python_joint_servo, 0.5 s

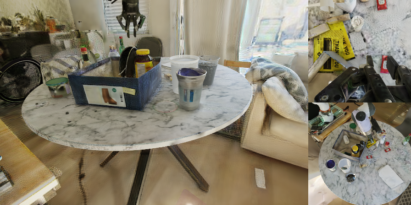R joints 10 30 -20 -91 33 124 96, 721 -18 214, 17 29 -94, 86 -52 0, 30. Camera 92 -646 280, 69 56 -46, 61 -79 -5
arm.servo_j([0.174, 0.517, -0.346, -1.596, 0.572, 2.166, 1.679])
arm.gripper.move(0.030)

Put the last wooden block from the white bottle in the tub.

arm.servo_j([0.220, 0.454, -0.275, -1.716, 0.683, 2.282, 1.660])
arm.gripper.move(0.029)
